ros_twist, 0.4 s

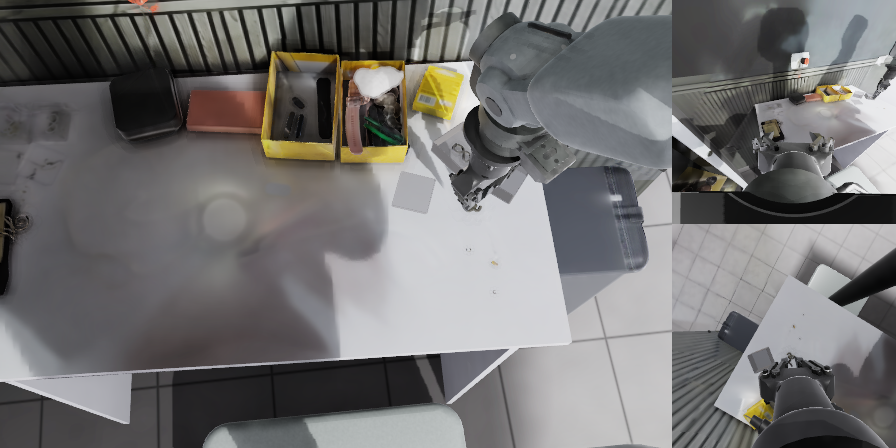R 465 -211 51, 1 -1 -100, -54 84 -1, 20. L 297 449 200, 75 -32 -58, -38 -93 2, 89. Camera 112 4 915, 36 -3 -93, -9 -100 0

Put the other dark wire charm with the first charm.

right_twist: {linear: {x: 0.057, y: -0.007, z: 0.010}, angular: {x: 0.00, y: 0.01, z: 0.06}}
right_gripper: {position: 0.013}
left_twist: {linear: {x: 0.000, y: 0.000, z: 0.000}, angular: {x: 0.00, y: 0.00, z: 0.00}}
left_gripper: {position: 0.089}
